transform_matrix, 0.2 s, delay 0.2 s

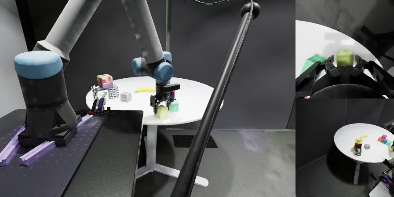R 355 -385 38, -1 0 -100, -58 81 0, 76. Camera -507 -319 436, 93 1 -36, 1 -100 0
matrix: -0.814 -0.580 -0.006 0.355 -0.580 0.814 0.001 -0.385 0.004 0.004 -1.000 0.038; gripper: 0.076

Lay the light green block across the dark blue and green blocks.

matrix: -0.815 -0.580 -0.006 0.355 -0.580 0.815 0.002 -0.385 0.004 0.005 -1.000 0.038; gripper: 0.036
